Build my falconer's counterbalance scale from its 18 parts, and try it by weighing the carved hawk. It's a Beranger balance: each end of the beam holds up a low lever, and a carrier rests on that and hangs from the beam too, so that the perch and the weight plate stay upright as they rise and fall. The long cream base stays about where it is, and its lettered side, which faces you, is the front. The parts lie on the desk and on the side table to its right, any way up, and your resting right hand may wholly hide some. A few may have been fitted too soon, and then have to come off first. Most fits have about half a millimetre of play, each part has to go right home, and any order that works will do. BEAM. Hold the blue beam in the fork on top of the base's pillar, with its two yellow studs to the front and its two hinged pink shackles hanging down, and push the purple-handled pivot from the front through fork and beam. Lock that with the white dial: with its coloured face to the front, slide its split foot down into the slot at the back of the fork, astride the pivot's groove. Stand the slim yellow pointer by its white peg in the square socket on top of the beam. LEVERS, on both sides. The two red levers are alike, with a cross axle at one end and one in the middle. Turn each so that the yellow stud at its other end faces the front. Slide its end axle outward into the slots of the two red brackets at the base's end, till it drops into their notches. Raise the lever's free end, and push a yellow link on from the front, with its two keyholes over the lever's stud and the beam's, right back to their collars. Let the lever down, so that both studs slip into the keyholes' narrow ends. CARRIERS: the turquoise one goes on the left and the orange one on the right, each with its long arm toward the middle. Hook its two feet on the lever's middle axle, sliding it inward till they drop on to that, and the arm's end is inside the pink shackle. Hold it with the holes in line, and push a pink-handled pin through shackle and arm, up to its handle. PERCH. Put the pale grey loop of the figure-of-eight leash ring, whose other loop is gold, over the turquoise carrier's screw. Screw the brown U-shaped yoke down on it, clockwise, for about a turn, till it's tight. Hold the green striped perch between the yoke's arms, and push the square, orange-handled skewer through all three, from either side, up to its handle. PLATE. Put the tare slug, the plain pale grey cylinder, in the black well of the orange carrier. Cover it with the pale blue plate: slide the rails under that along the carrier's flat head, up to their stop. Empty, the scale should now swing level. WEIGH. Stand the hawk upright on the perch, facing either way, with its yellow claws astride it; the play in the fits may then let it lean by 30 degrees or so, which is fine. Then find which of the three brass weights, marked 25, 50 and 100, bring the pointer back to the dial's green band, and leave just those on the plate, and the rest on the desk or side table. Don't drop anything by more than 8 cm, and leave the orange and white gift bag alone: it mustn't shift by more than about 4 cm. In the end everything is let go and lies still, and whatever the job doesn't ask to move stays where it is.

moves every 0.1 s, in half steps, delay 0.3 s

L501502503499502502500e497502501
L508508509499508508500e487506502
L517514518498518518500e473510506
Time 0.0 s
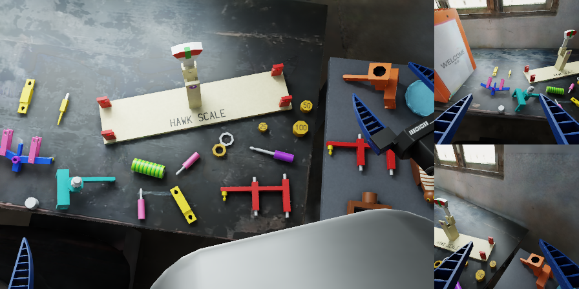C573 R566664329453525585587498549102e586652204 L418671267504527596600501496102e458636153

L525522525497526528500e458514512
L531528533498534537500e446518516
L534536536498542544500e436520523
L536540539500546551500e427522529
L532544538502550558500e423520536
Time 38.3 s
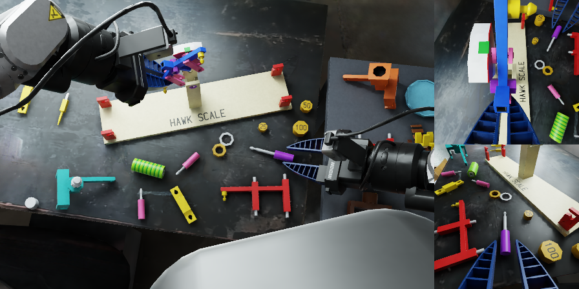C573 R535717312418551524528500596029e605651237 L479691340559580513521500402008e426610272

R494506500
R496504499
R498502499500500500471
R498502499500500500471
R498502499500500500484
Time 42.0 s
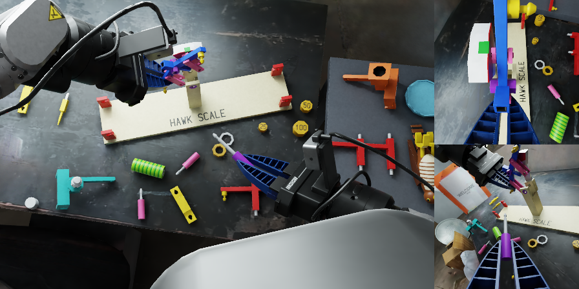C573 R511688302418529549556548567015e613641223 L479691340559580513521500402008e426610272

R488504525490516511490e488516511
R474510546479530525490e470534515
R459512560472540535490e451548520
R449516561468544540490e439554526
R441514552469542543490e431554526
R438512541471540543490e430550528
R441508527475532538490e436540530
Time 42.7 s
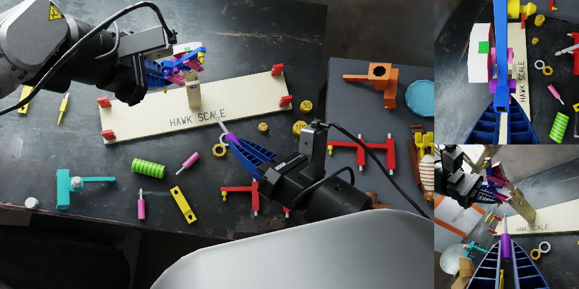C573 R506690313427523564558569542015e607648227 L479691340559580513521500402008e426610272

R447506514482522530490e448528525
R465502505490512518490e467516517
R483500501498504508490e485506508
R496500501
hold
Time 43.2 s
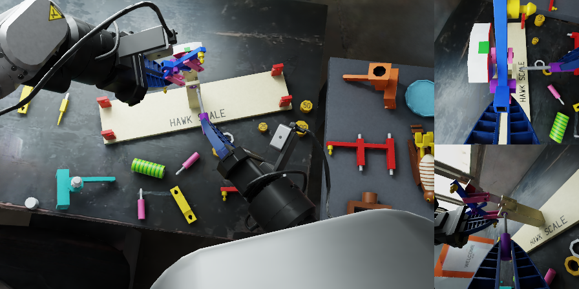C573 R495692321442517579540591510015e593658232 L479691340559580513521500402008e426610272

hold
hold
R499488497
R502476494
R502468492
R506470494
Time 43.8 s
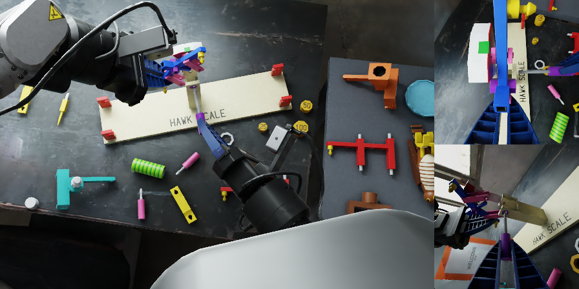C573 R493692321443516580538592508015e591658233 L479691340559580513521500402008e426610272

R503482497
R499482496
R497478495
R494468494
R493468496
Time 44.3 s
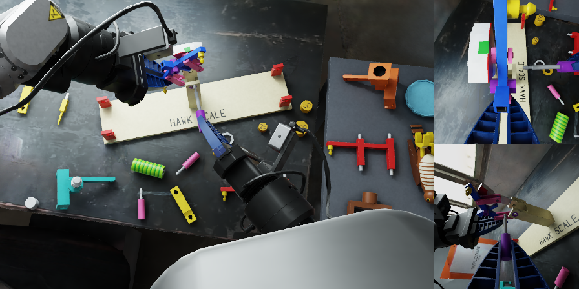C573 R494686320443516580538592508015e593657233 L479691340559580513521500402008e426610272

R493466496 L496500499
R495468496 L490498497
R493466496 L489498496
R493468496 L489500494
R495478496 L494502494
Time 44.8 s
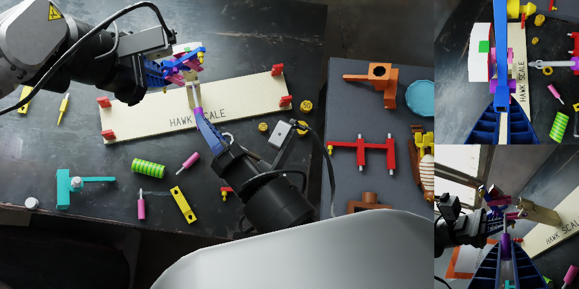C573 R493679319443517580538592508015e595657235 L478691340559580513521501402008e425610272

R495480496 L499502491
R494474498 L502500488
R492466498 L500500487
R492466498 L498500487
R491470501 L500500487
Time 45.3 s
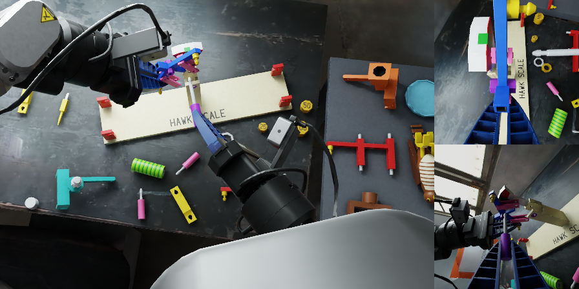C573 R492673318443517580538592508015e596656237 L477690339559580513521501402008e423609271

R492470506 L502500488
R491468508 L502500488
R489468507 L502498488
R492478504 L501498492
R496490501 L502500486
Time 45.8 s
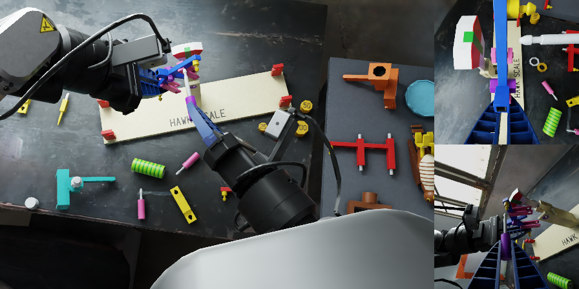C573 R490666319443517580538592508015e596656241 L477690336559580513521500402008e420608269

L504500480
L504500474
L506498475
L504500474
L506500475
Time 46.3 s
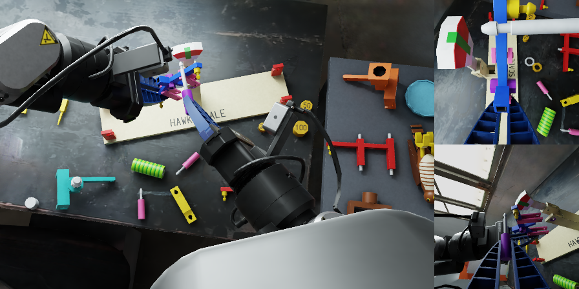C573 R489663320443516580538592508015e595656244 L478690333559580513521500402008e417606267

L504500474
L506498475
R510506501 L502500486
R518512504 L501500496
R525516506 L500498500
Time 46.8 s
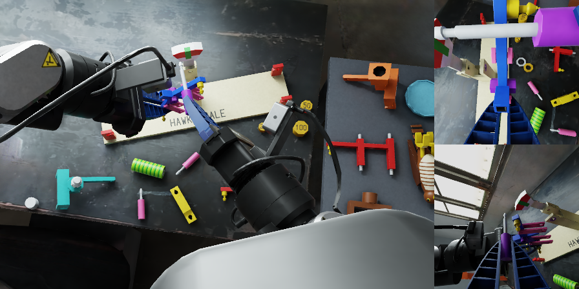C573 R489663320443516580538592508015e595656244 L479690327559580513521500402008e413603265

R527514507 L502496501
R525512506 L502494501
R521510507 L502496501
R521512507 L501494503
R521514507 L501494503
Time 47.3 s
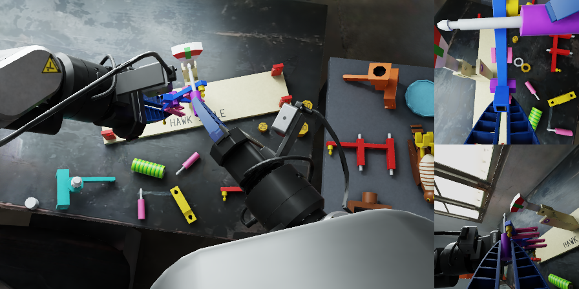C573 R493665320442516580537593508015e599654242 L480689325559580513521500402008e412602264

R521516507 L502494501
R521516507 L500494500
R521516507 L502494501
R521516507 L502494501
R520518504 L502494501
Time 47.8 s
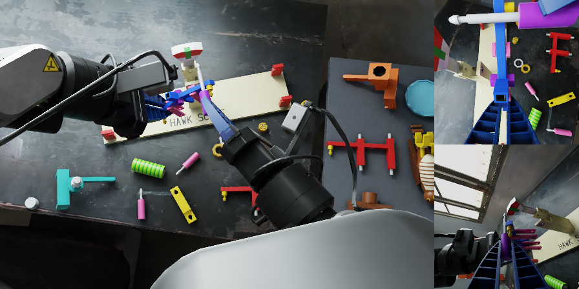C573 R496666321442515580536593509015e602652241 L480688325559580513521501402008e412601264

R520518504 L502492501
R520518504 L502492501
R517518506 L502494501
R517520506 L502494501
R517520506 L502494501
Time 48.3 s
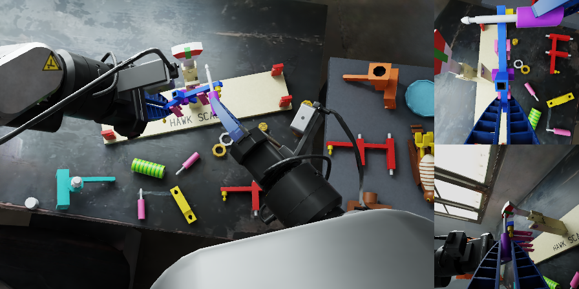C573 R500669321442515580537593509015e604651239 L480687325559580513521501402008e412601264

R516520503 L502492501
R514518502 L502494501
R511514504 L502494501
R511514504 L502496501
R510514503 L502494501
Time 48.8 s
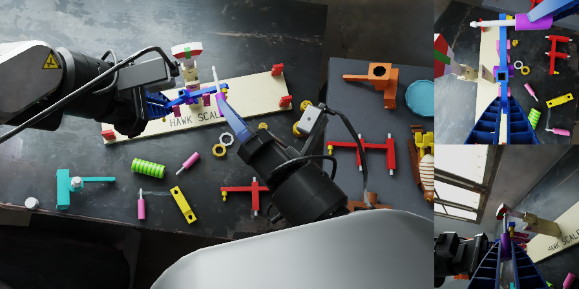C573 R502671322442515580537593509015e605651237 L481686325559580513521501402008e412600264

R510516503 L503496499
R510514503 L502496501
R510514503 L502496501
R510514503 L502494501
R508510502 L502494501
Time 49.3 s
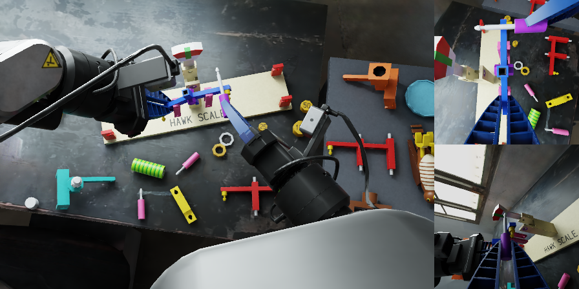C573 R504674322442516580537593509015e605650235 L481685325559580513521501402008e412599264

R508512502 L502496501
R506512502 L502496501
R508514501 L504494501
R506512500 L504494499
R506514502 L502496501
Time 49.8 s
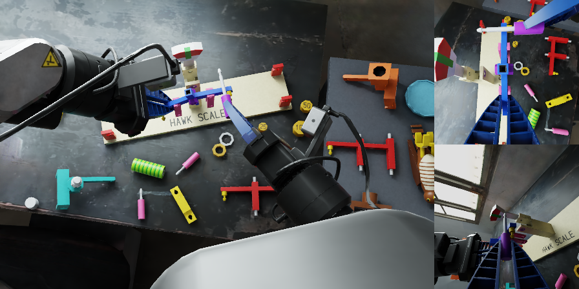C573 R505675323442516580537592509015e605651234 L481685325559580513521501402008e412599264

R506514502 L502496501
R508514502 L502496501
R506512500 L502496501
R504508499
R504506501
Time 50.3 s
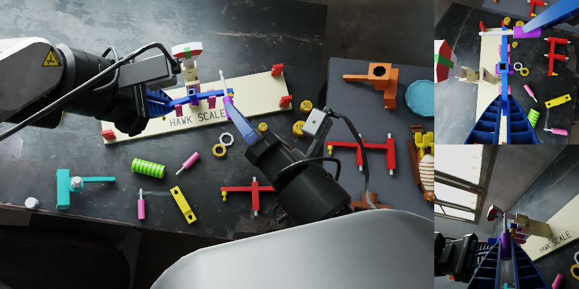C573 R505677323442516580537592509015e604651233 L481684325559580513521500402008e412598264

R504506501
R504506501
R502504501
hold
hold
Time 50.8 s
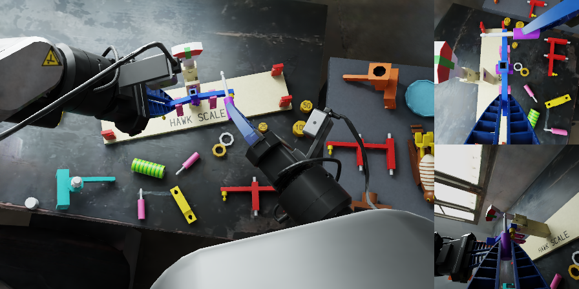C573 R506678323442516580537592509015e604651232 L482684325559580513521501402008e412598264

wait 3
L499500510498500506493
L498500520496502511493
L498500525496502511493
L495504522498500508493
L493506521
L493506521
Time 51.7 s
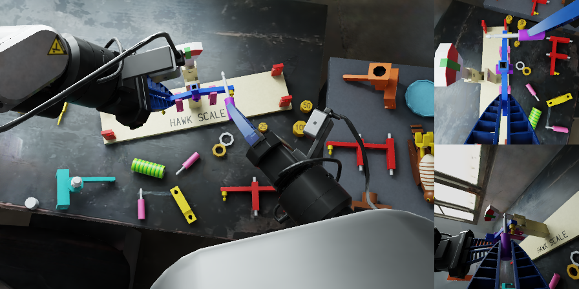C573 R506679323442516580538592508015e604651232 L481683328556582511520500402008e415597266

L494504523
L495506522
L497506522
L498506520
R492508498 L496508518
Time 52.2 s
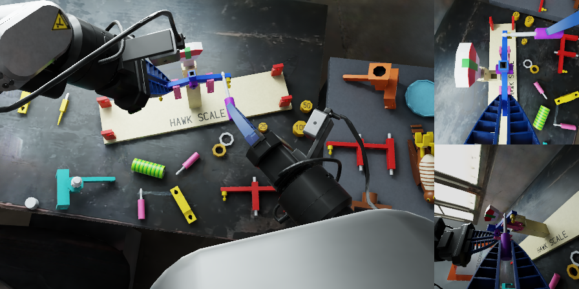C573 R506679323442516580538592508015e604651232 L480683334553584511521500402008e420599270

R485516495 L496510513
R481520494 L497514510
R482522492 L499518510
R479522493 L499526504
R481522494 L500528500
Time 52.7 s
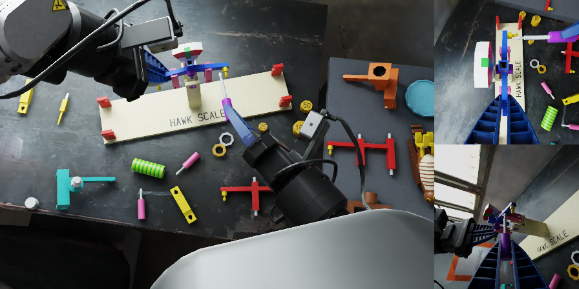C573 R505680323443516580538592508015e602652231 L479684339553584511521500402008e424602272

R487512494 L499522497
R489510496 L500516500
R486514498 L499516502
R485514495 L499516502
R486512498 L500514500
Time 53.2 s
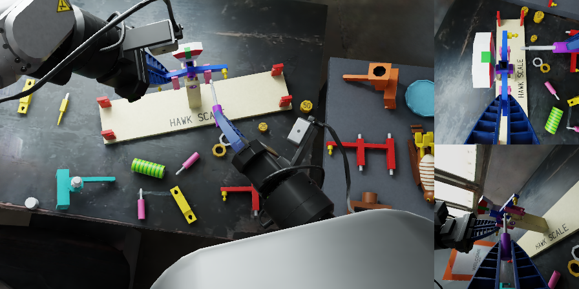C573 R501684322443516580537592508015e597655229 L479688340553584511521500402008e427605273

R486510498 L501512498
R488510498 L501510498
R488508498 L501510498
R490508499 L501508498
R490508499 L501506496
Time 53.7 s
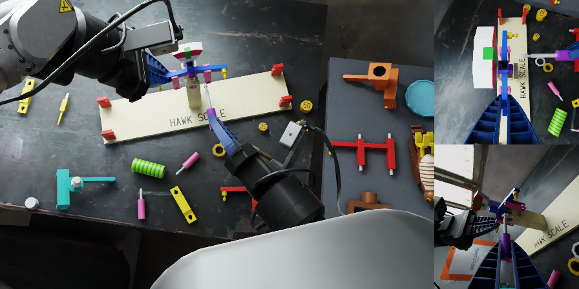C573 R498687321443516580538592508015e594657228 L479690341553584511521500402008e428607273

R490508499 L501504496
R490506497 L499504496
R490506497 L499504497
R490506499 L498504499
R490506499
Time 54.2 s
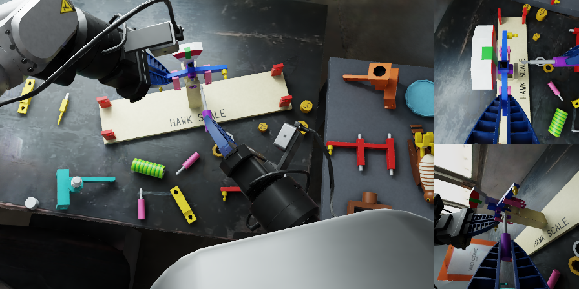C573 R496689321443516580538592508015e591658228 L479691341554584511521500402008e428608274

R490504499
R492506498
R492506498
R492506499
R490506499
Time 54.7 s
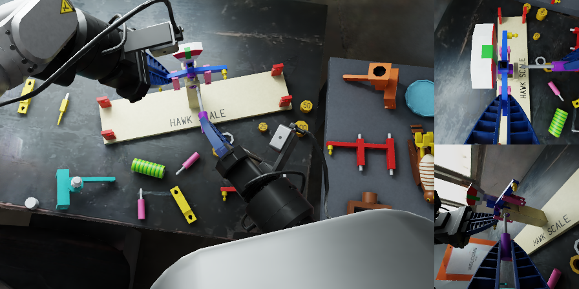C573 R495691321443516580537592508015e590659228 L479691341554584511521500402008e428608274

R492504499
R496502499
hold
hold
hold
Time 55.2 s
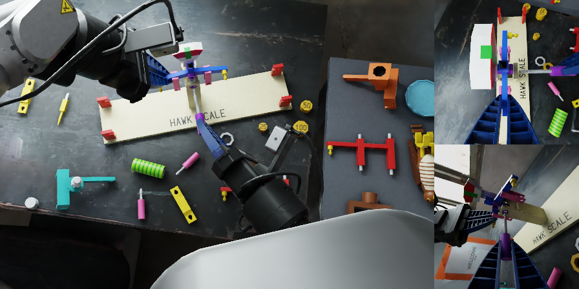C573 R493692321443516580537592508015e588659229 L479691341554584511521500402008e428608274

L501502498
L501504498
L501504498
L498506499
L499506502
L499506502
L500506500
L500506500
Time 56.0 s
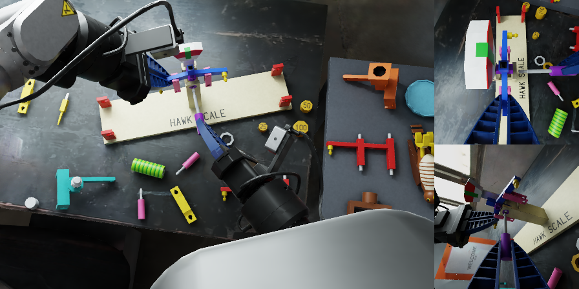C573 R493692321442516580537592508015e588659229 L479692341553584511520499402008e428608273

L502508501
L502508501
L502508501
L502508501
L502508501
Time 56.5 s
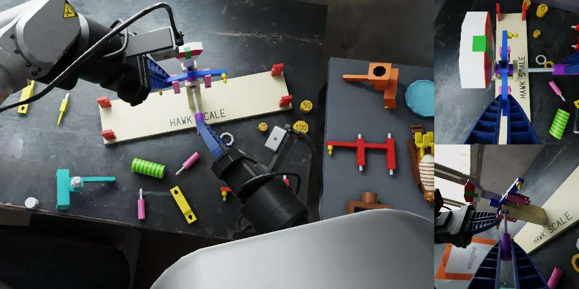C573 R493692321442516580537592508015e588659229 L478694341553584511520499402008e429609274

L502506501
L502506501
L502506501
hold
hold
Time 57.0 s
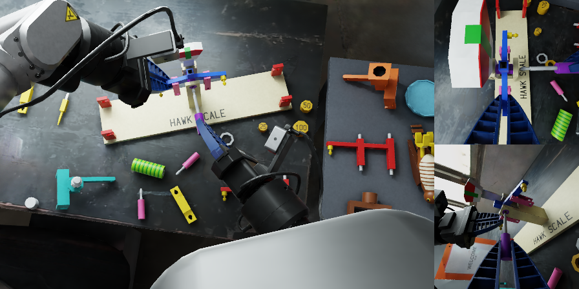C573 R493692321442516580537592508015e588659229 L478696341553584511520499402008e430611274

L504498501
L504498501
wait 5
R500502500498502499490
R501502504
R498498506
R499498508
R499498510
